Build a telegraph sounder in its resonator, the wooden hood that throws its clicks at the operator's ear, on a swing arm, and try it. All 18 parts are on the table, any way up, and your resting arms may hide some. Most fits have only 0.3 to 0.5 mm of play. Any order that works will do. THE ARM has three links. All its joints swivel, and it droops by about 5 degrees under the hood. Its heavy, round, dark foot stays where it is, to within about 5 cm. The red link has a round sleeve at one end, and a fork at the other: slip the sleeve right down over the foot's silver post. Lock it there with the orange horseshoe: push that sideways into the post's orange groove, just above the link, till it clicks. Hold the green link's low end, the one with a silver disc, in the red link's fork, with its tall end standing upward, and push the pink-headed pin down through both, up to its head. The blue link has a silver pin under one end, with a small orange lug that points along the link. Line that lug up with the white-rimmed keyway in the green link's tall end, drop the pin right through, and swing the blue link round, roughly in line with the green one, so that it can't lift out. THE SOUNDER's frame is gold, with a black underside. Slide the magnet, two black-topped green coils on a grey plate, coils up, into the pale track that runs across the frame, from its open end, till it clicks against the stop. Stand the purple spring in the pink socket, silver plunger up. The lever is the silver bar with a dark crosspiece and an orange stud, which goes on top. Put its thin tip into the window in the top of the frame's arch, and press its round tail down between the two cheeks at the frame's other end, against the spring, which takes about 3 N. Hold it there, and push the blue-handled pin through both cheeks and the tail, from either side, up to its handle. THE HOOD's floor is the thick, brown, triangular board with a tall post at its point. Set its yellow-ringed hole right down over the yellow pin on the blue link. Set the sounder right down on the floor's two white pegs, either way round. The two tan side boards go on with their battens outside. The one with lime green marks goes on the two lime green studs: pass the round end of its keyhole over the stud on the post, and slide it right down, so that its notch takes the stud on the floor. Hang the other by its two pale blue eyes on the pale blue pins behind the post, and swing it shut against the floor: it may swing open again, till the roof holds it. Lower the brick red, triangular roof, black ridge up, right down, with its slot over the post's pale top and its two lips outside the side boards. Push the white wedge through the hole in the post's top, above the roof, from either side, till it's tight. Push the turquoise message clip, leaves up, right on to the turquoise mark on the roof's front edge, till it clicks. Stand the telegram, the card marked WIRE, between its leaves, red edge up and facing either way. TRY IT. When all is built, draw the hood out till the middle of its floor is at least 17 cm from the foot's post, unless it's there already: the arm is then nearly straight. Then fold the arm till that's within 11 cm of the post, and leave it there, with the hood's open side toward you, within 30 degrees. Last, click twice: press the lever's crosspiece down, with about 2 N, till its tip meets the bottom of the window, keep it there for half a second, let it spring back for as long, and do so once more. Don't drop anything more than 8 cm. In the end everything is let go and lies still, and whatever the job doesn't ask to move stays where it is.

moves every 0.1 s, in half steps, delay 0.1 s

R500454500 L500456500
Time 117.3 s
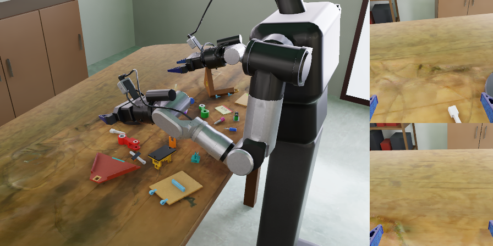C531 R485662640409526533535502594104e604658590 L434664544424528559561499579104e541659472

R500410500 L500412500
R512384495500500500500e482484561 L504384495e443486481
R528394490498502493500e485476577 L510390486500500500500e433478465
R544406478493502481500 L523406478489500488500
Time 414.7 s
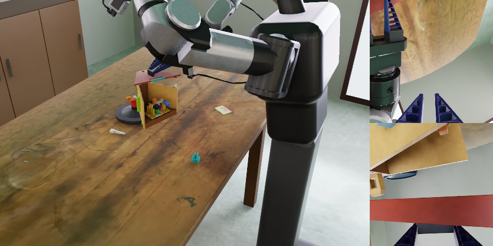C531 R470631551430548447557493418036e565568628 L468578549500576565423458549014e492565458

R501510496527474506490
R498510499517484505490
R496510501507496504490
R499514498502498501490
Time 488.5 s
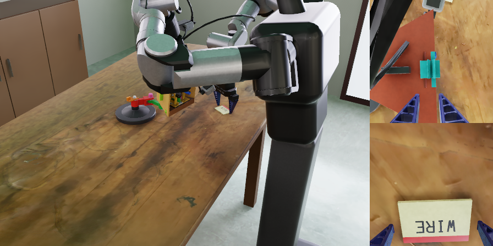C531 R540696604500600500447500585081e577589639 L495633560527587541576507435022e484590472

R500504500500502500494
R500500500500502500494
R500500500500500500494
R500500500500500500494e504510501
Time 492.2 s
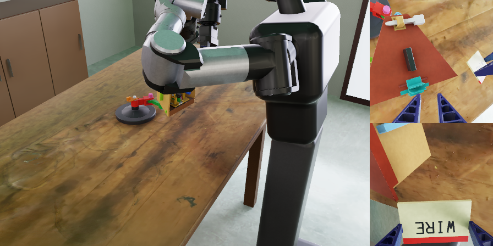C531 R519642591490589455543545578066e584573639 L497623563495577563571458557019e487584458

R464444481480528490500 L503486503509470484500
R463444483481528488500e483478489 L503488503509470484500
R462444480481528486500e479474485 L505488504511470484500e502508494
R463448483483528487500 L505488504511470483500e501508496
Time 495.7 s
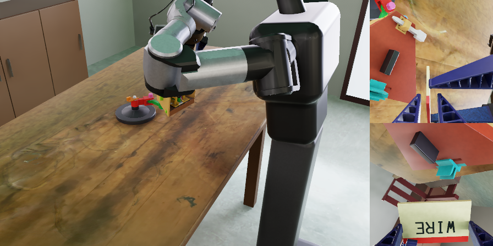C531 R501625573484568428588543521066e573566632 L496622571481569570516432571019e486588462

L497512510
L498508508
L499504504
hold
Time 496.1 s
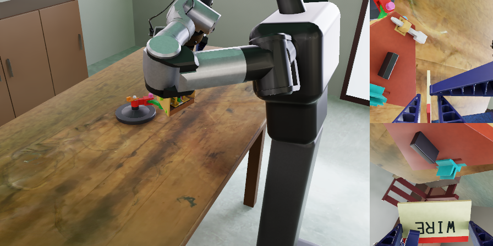C531 R501625573484568428588543521066e573566632 L496624572481569570516432572019e485589463

L500500500500500500482
L500500500500500500482
L500500500500500500494
hold
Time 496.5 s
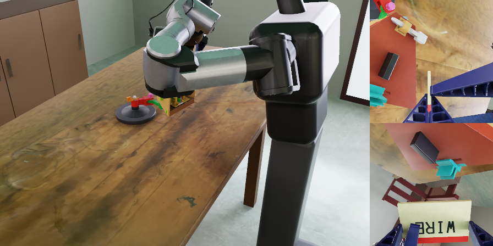C531 R501625573484568428588543521066e573566632 L496624572481569570516432572003e485589463

hold
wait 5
R500500500500500500514
R500500500500500500510
R500500500500500500505
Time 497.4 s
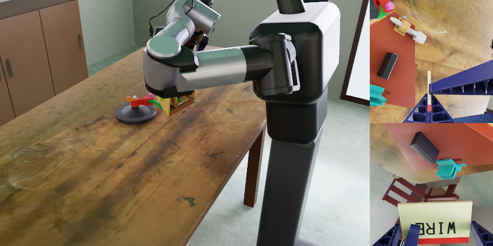C531 R501625573484568428588543521076e573566632 L496624572481569570516432571003e485589463

hold
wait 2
R504486516
R507470531
R507462540
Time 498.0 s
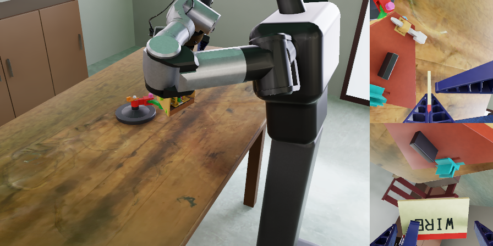C531 R502622576484568428588542520076e574565632 L496624572481569570516432571003e485589463

R508462538
R504476522 L500504494496492486498
R498492506 L501508490491484474498
L499504489490480472498
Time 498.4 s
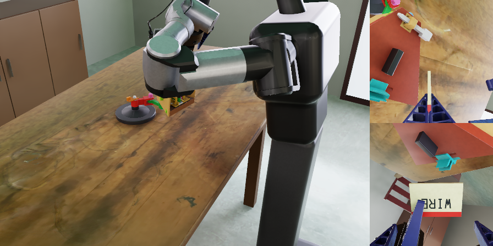C531 R502618581483568429588543520076e576564632 L496625571484573566505434575003e485588464

L499502489490478472498
L497502489487478473498
L499504489487478473498
L499504489487478473498
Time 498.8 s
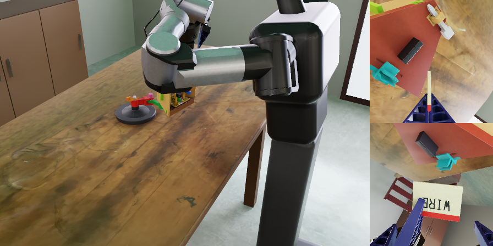C531 R502618581484568429588543520076e575564632 L497626568490582557479443579003e485587467

L500506487487478475498
L499506489487476475498
L499506489486476477498
L499506489483476478498
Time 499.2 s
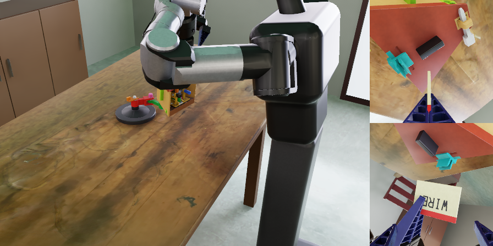C531 R502618581484568428588543520076e575564632 L497628565497588547455457579003e484586471

L500506487483476478498
L500504487483474478498
L500506487483474480498e499500523
L499506489483474480498e499498525
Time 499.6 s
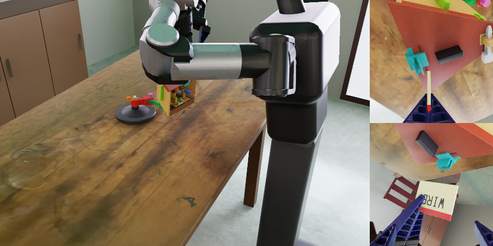C531 R502618581484568428588543520076e575564632 L497630562504594535435476572003e484585475

L501506490483474480498
L498508493488484490498
L499512498495494496498
L499514498
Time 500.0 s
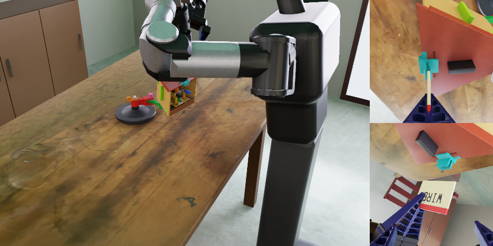C531 R502618581484568428588543520076e575564632 L497631561508596527425488565003e484585478

L499516498499496498498
L501516498499496498498e500494494
L501510498e502490494
hold
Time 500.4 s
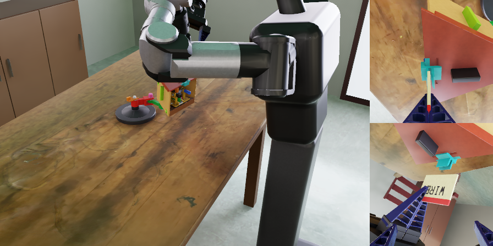C531 R502618581484568428588543520076e575564632 L497634560509596526424490564003e484585478

hold
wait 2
L499498504496498499498
L500498506493498496498
L500506506
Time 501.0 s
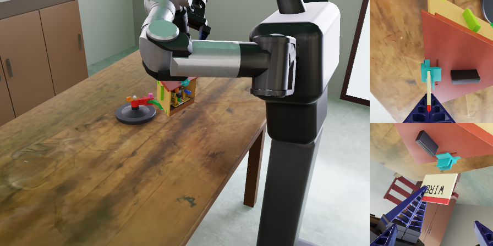C531 R502618581484568428588543520076e575564632 L497634561510596524423492563003e484584479

L497512503
L499512502
L500512500
L500514500e500498494
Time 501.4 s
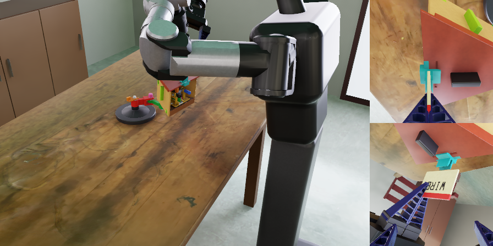C531 R502618581484568428588543520076e575564632 L497636561510597524423493563003e484584480

L500512500e500496494
L498510499
L499512502
L500512500
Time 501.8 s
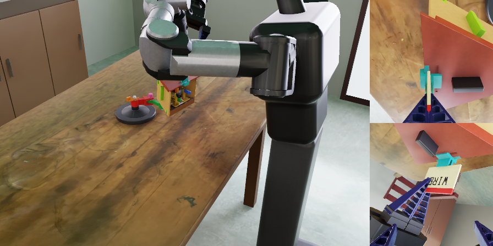C531 R502618581484568428588543520076e575564632 L496638561510597524423493563003e484584479

L500514500
L500514500
L500512500
L500506500
